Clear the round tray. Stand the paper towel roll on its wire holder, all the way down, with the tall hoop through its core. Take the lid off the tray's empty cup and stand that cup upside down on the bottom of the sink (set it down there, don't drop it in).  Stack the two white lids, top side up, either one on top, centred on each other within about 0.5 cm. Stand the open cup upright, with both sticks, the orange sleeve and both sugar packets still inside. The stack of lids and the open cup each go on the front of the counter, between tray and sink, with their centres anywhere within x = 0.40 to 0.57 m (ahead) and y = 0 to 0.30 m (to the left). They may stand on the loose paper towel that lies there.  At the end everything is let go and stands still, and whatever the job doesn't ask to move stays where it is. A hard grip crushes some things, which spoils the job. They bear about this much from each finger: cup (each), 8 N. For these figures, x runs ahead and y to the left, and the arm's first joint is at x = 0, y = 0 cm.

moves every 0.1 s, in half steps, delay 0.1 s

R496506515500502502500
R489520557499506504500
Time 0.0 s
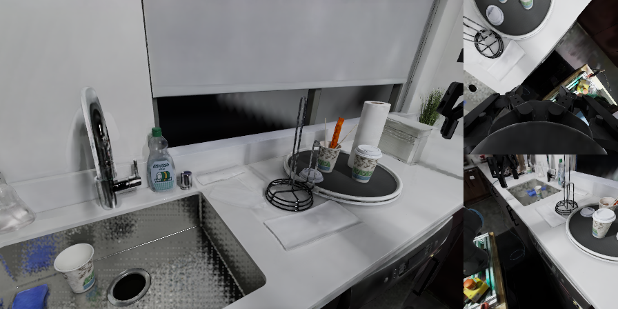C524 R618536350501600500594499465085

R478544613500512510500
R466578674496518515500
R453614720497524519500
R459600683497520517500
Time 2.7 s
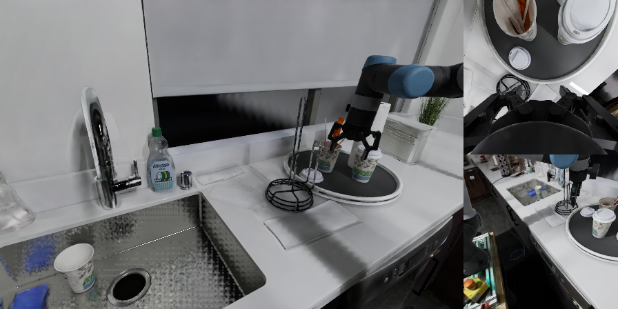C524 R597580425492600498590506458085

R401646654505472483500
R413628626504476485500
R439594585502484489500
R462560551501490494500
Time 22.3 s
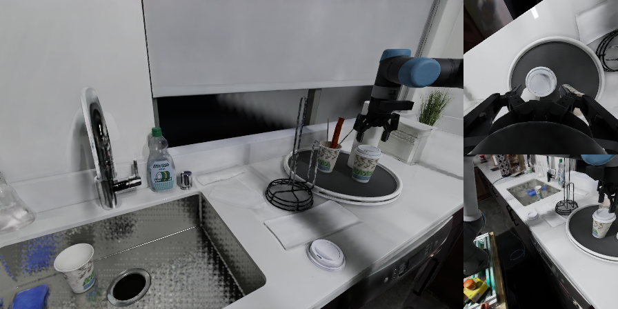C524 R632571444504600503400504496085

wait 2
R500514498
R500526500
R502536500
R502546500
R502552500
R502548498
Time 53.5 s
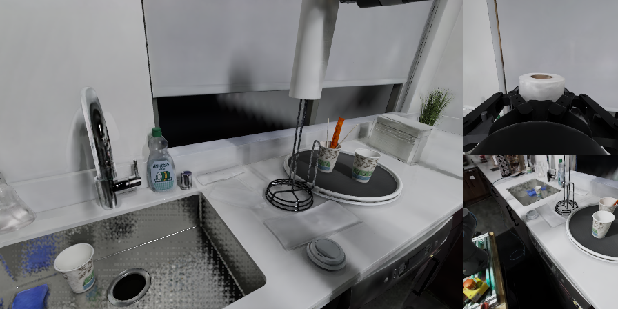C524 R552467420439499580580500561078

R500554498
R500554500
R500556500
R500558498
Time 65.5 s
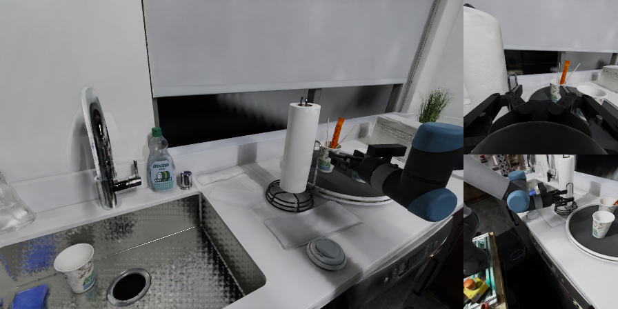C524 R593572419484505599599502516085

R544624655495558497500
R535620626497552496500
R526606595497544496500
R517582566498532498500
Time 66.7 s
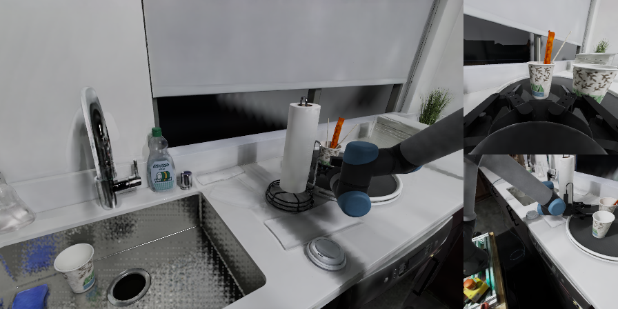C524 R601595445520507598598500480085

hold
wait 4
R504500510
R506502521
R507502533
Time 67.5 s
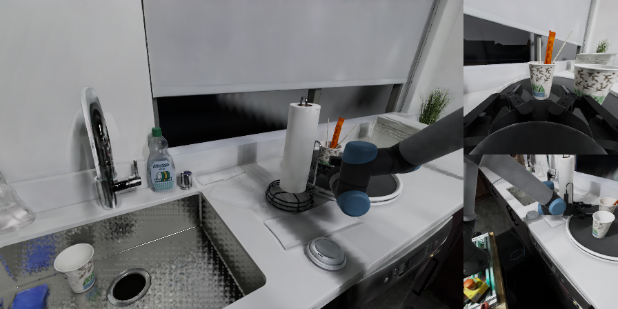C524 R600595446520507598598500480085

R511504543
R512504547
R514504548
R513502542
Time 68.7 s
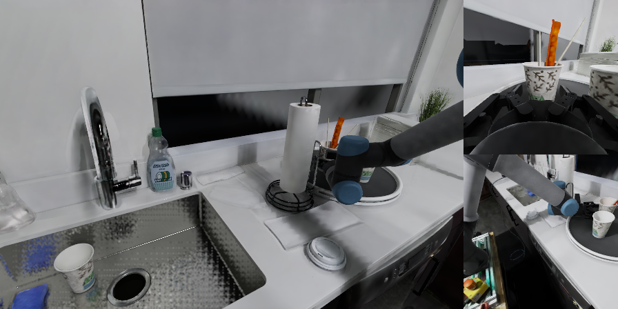C524 R603596462520507598598500480085

R507502519
R506502511500500500489
R505502505500500500489
R505502503500500500489
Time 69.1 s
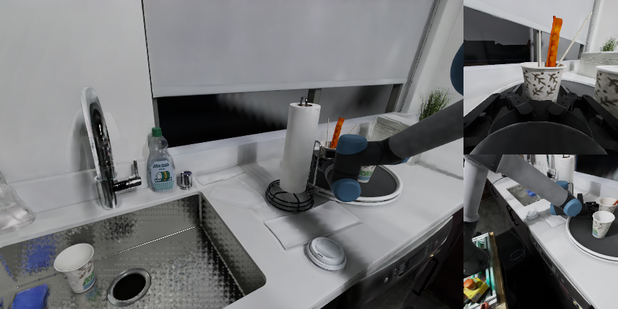C524 R604596464520507598598500480085

R504500501
hold
hold
hold
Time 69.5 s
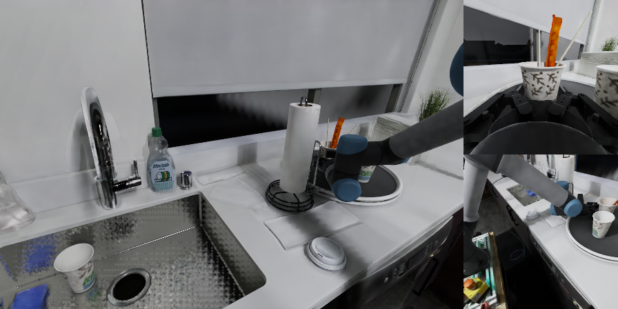C524 R604596464520507598598500480074

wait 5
R498466498
R495434497
R485408480
R472390466
R472408468
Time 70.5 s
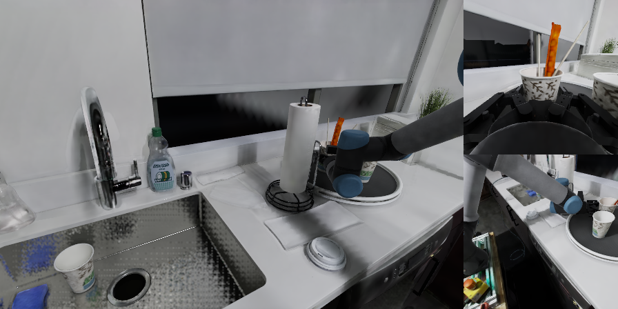C524 R604589463520508598598500480074

R477434473
R485460482
R492480489
R495490493
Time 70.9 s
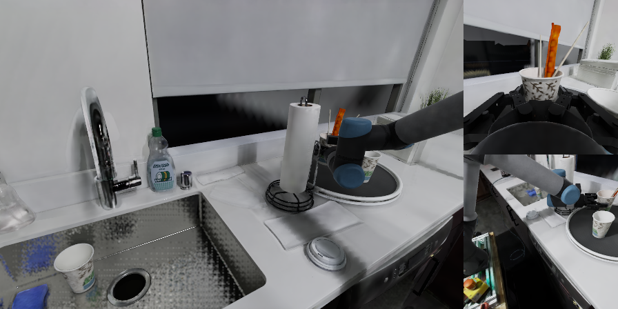C524 R601582460520507598598500480074

R497494494
R499496494
R499498496
hold
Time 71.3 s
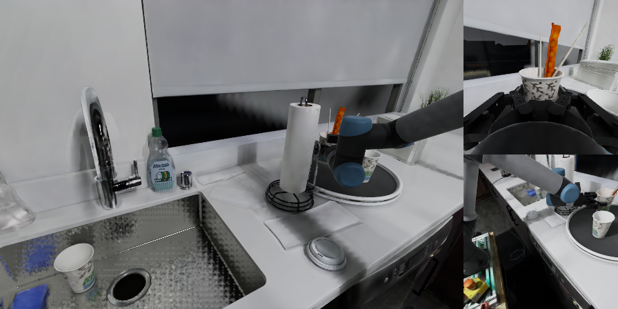C524 R601581460520507598598500480074

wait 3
R499502494500498498500
R500500476500490498500
R497498446499480496500
R493496408499468494500
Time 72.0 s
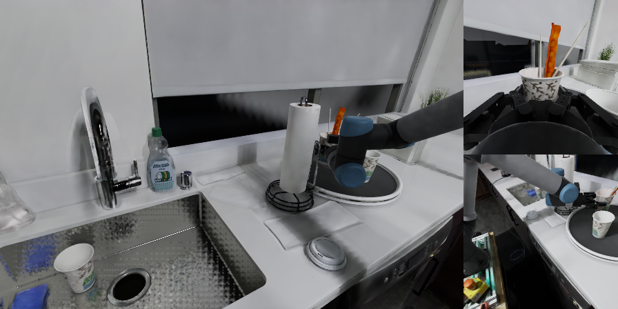C524 R601581458519508598598500481074

R488496364501456492500
R479500321501446492500
R469504284502438489500
R458510256504436489500
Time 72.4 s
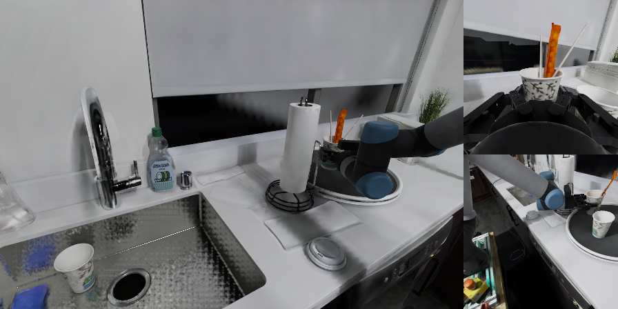C524 R599581444502508600600497498074

R452514242504436489500
R461512300505452491500
R459516310505456493500
R463516334505464493500
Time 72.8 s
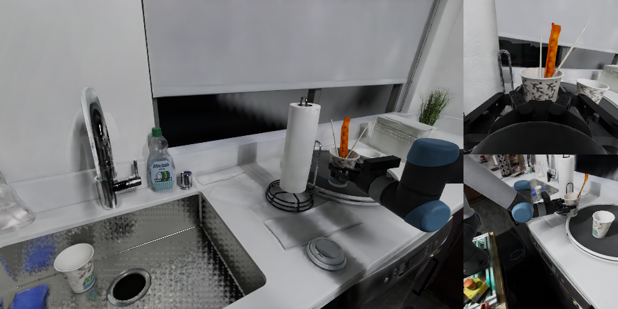C524 R593582413475506597597493525074

R468514365503472495500
R478510404503480495500
R486506441502488498500
R493504471502494498500
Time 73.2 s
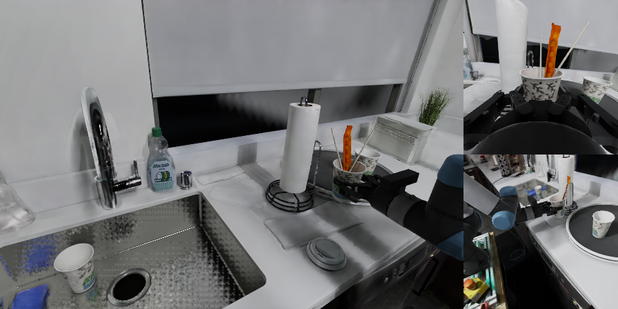C524 R590583398465506593593491536074

R498502486
R501500496
hold
hold
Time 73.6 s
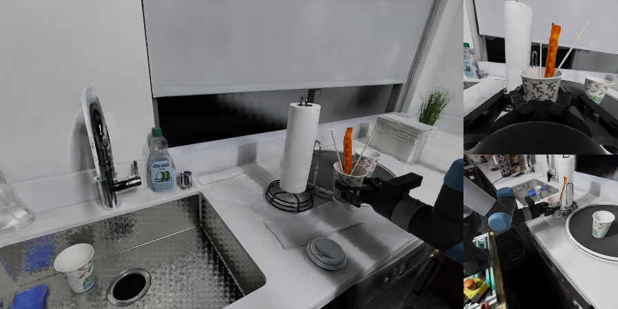C524 R589584396464506593592490537074

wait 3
R488516490497494505500
R467544469490484514500
R454558457487478518500
R459552462487480518500
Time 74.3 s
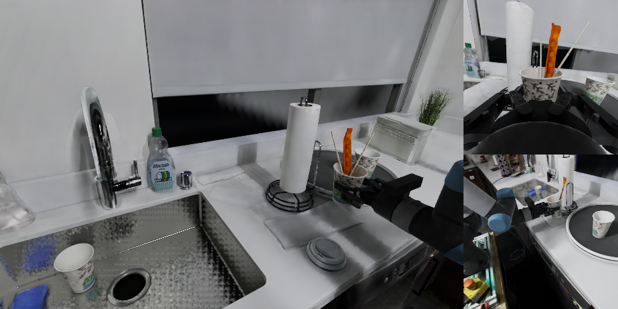C524 R588586395460506592591493540074

R471540470490486514500
R483524483493492509500
R492516489497496505500
R495510495
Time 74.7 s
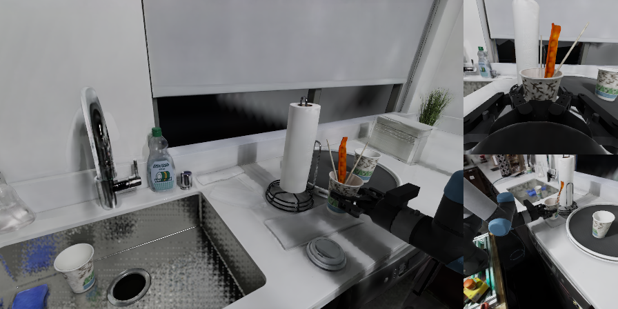C524 R584590392455507589589499545074

R497508496
R500506498
R500504500
hold
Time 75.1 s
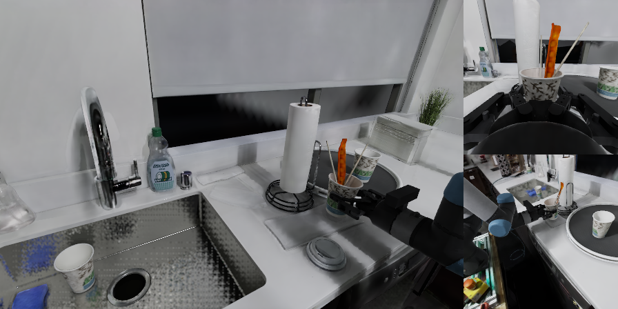C524 R584591391454507589589500546074

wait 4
R500510500
R500522500
R502534498
R502536498
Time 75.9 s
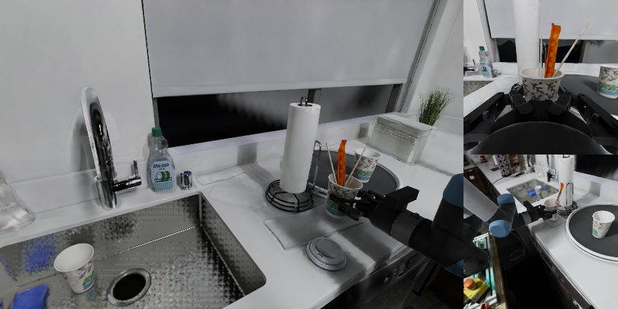C524 R584592391454507589589500546074

R501532496
R500528498
R500524498
R500522498
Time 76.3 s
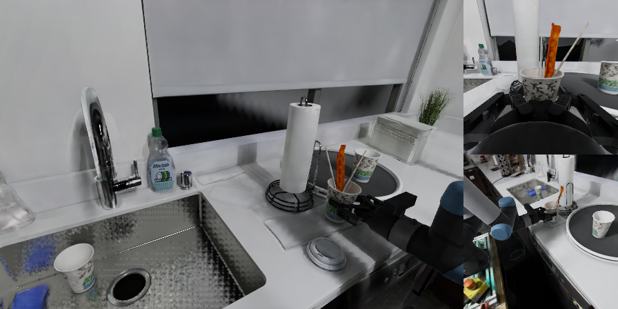C524 R584596391454507589589500546074

R500516498500500500511
R500512498500500500511
R500506498500500500511
R500504498500500500511
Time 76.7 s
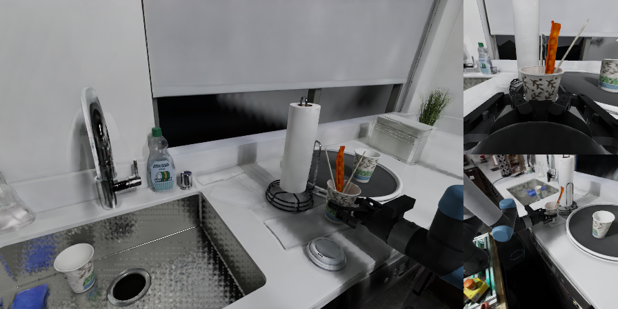C524 R584598391454507589589500546081

hold
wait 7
R515480469
R530460438
R548428421
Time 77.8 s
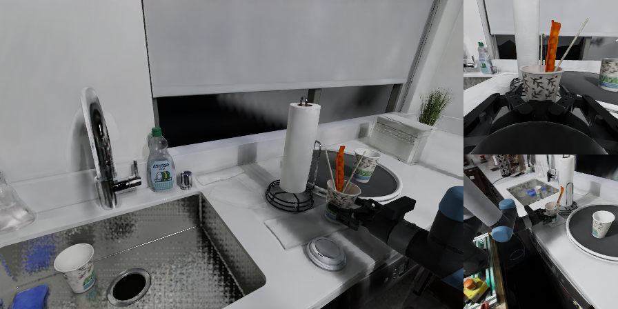C524 R585598390454507589589500546085

R559402413
R574384443
R585376474
R596372503
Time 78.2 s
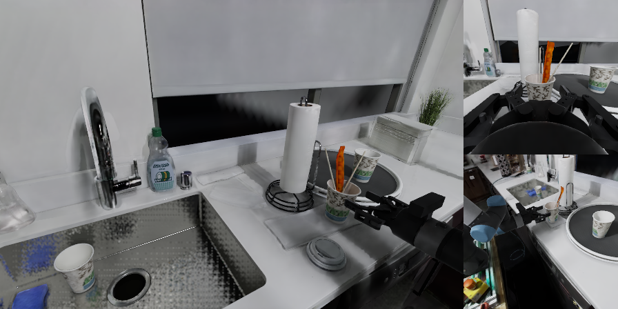C524 R593586381454507589589500546085

R601370522
R605366534
R608362541
R584390533
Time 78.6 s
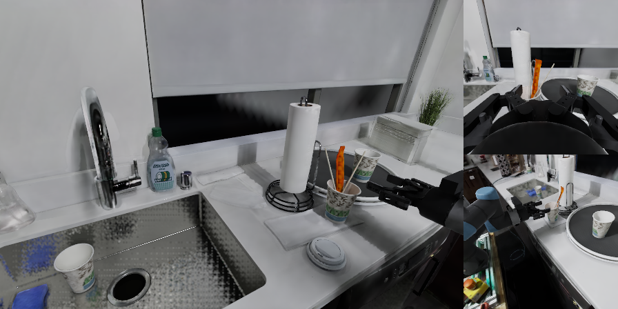C524 R603573382454508589589501546085

R558420523
R535450515
R520470509
R511480506
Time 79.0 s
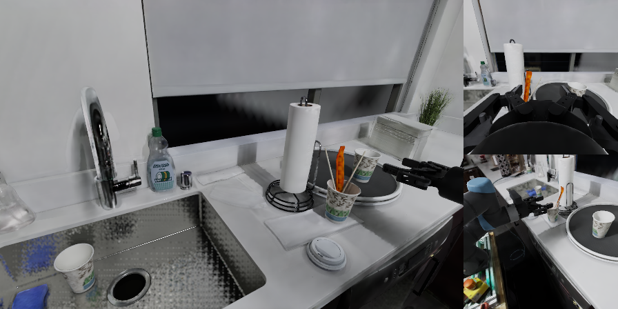C524 R611564385454507589589501546085

R507486505
R505488503
R502492502
hold
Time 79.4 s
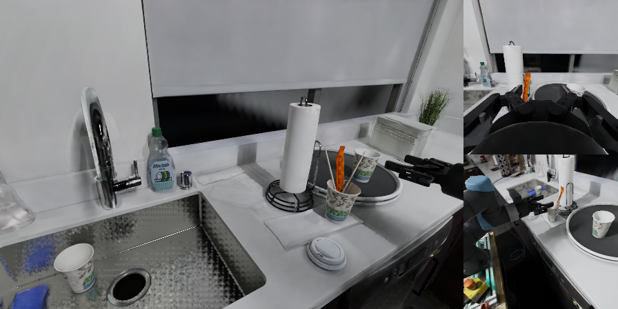C524 R612562386454507589589500546085

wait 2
R498504500
R498504500
R498504500
R498504498
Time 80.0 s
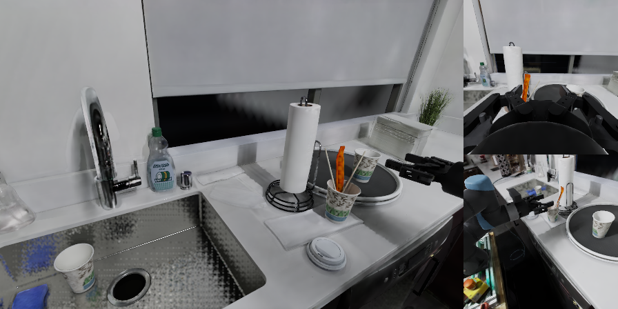C524 R612561386455506589589500546085

R498504498
R498504498
R500504498
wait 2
R505506505498502500500
R516512526498508500500
R533524555498516498500
R553540591498526498500
R569558625497536496500
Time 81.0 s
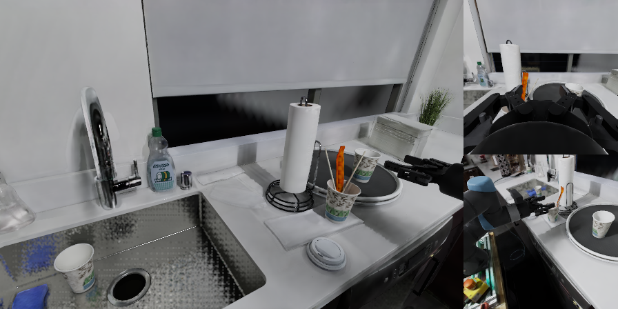C524 R614564389458508590591501542085

R579576649497544496500
R583596663498550498500
R579612663500552498500
R570624655500554500500
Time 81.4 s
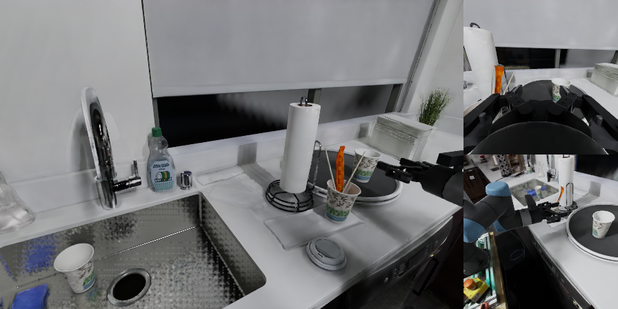C524 R624574407475510596597500525085

R557630639502552500500
R543626617502548500500
R531612590504540499500
R519586564504530499500
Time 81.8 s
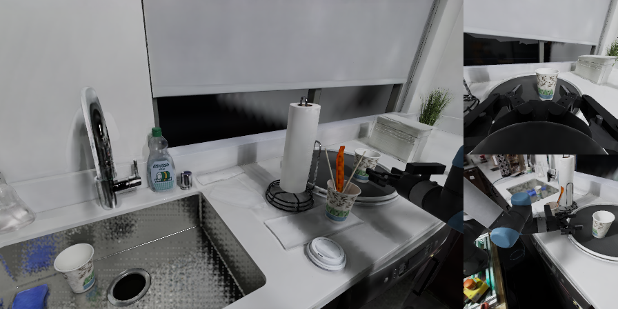C524 R630590422496510599600500504085

R511554541502520500500
R506530525502512500500
R503512516502506500500
R502502512
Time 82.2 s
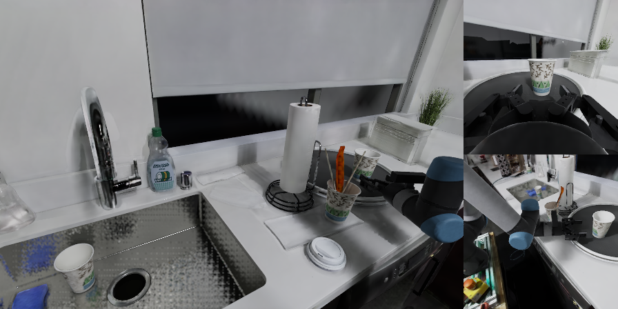C524 R631597426504510599600500496085

R502496510
R501494508
R501494508
R501494506
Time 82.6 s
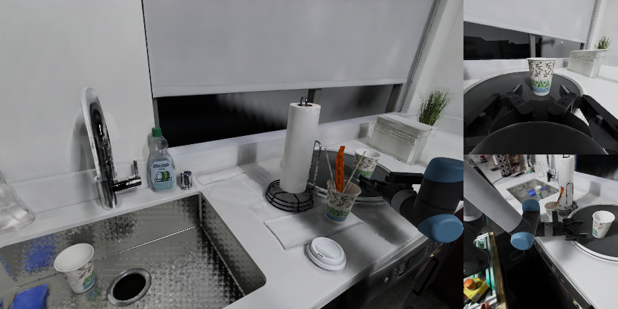C524 R632597427505509599600500495085

R501496504
hold
hold
hold
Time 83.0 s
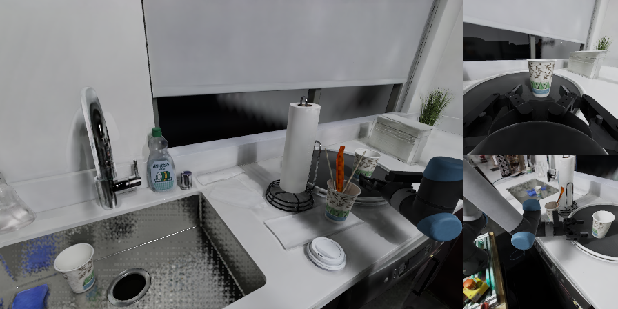C524 R632597428505509599600500495085

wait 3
R500502510
R502504522
R502504534
R503504542
R501504546
R502506548
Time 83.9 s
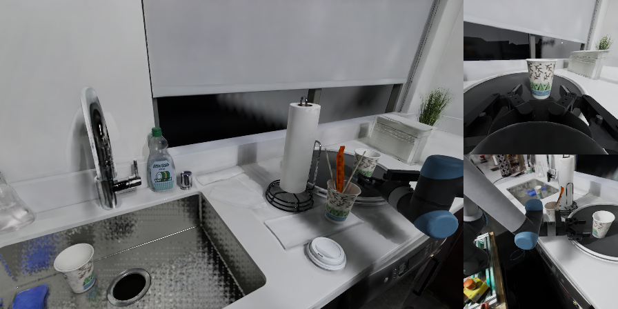C524 R632597432505509599600500495085

R501504540
R501506542
R501504542
R501506546
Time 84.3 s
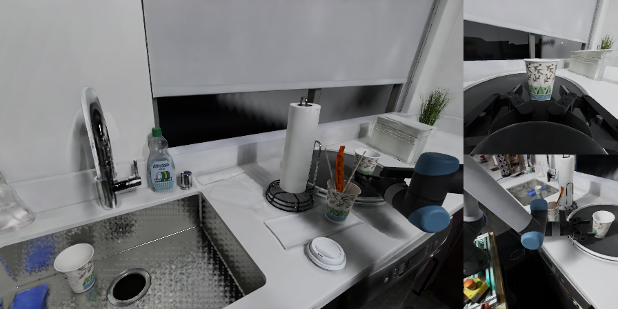C524 R632598436505509599600500495085

R502506548
R502506550
R502506550
R501504542
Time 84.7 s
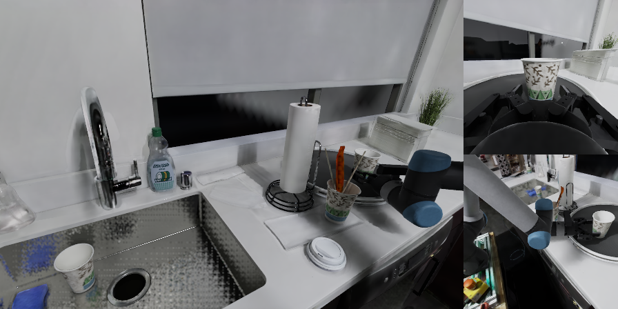C524 R632598442505509599600500495085

R501504530
R501502518
R500502510500500500485
R501502506500500500485
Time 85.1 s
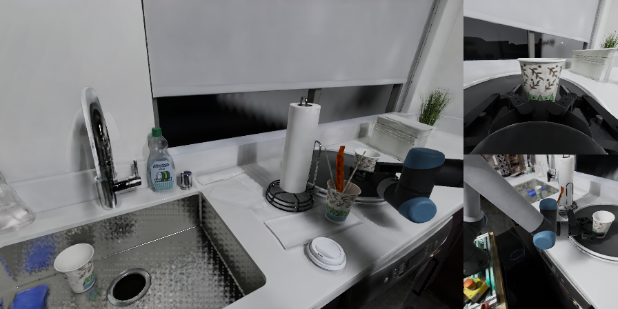C524 R633598446505509599600500495085

R501502504500500500485
hold
R500500500500500500494
R500500500
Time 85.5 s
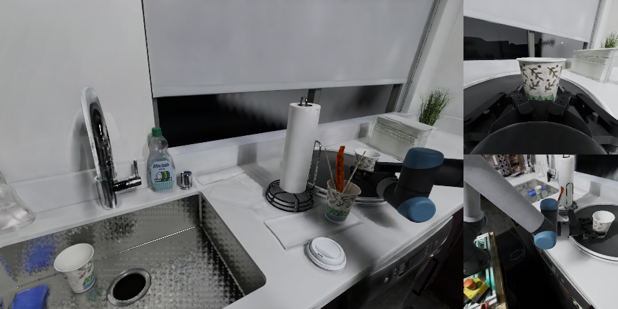C524 R633599446505509599600500495070

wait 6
R499452496
R499404494
R494368464500494500500
R490344439500486500500
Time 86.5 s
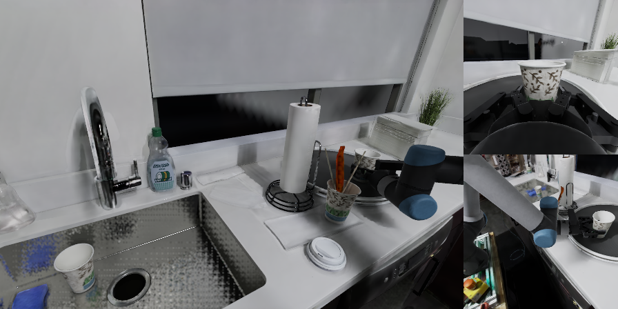C524 R632595446505509599600500495070

R485338409502480500500
R489378419500482500500
R487382405500480500500
R485382395500478500500
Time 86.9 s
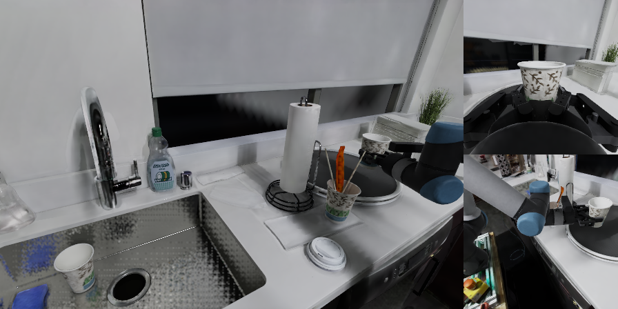C524 R631575437497509600600500503070

R483372383500474500500
R483364371500472500500
R485394397500478500500
R485392395500478500500
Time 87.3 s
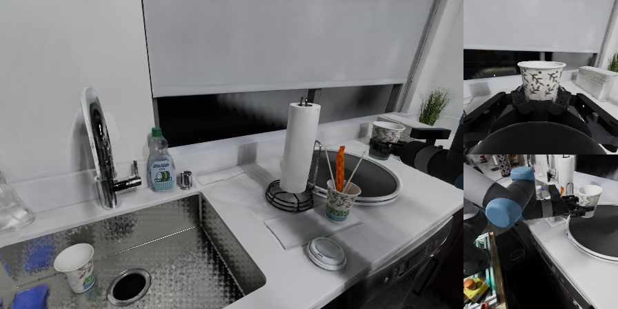C524 R629560424487509599599500513070

R484390391500478500500
R483378381500476498500
R481366371500472498500
R485396397500478498500
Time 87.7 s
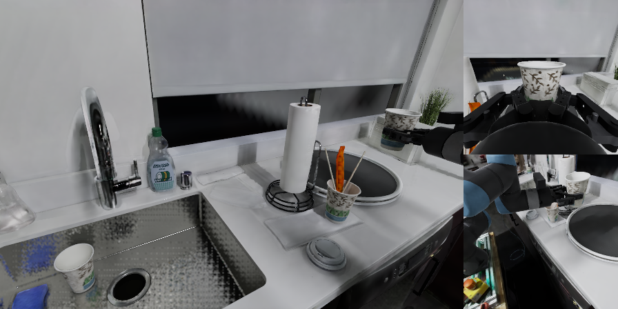C524 R627546412477509597597500523070

R483392393500478500500
R482386391500478500500
R483372383502476500500
R487396407502480500500
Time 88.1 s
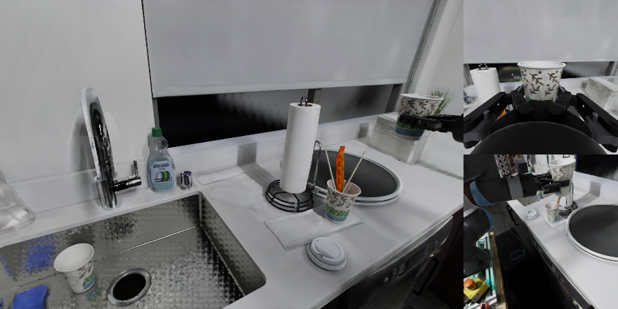C524 R625533399468510594595501532070

R489424433502486500500
R494454461502492500500
R497474480
R498486490
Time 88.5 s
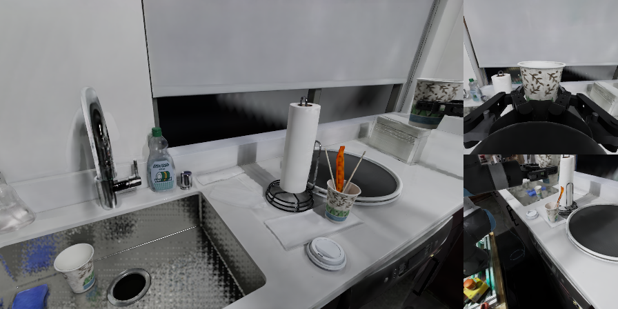C524 R624525391462509592593501538070

R499492496
R502494498
hold
hold
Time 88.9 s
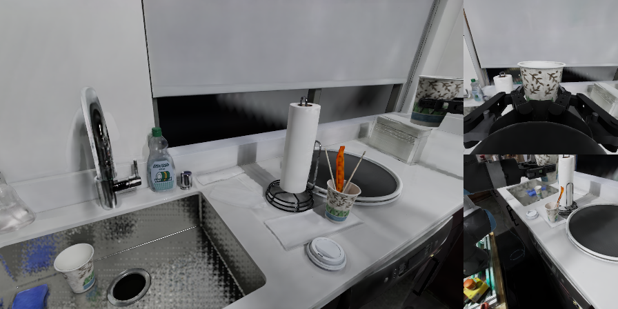C524 R624524390462509592592501538070

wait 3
R492504501500498500500
R470512503498492498500
R436524504498480498500
R393540503496468499500
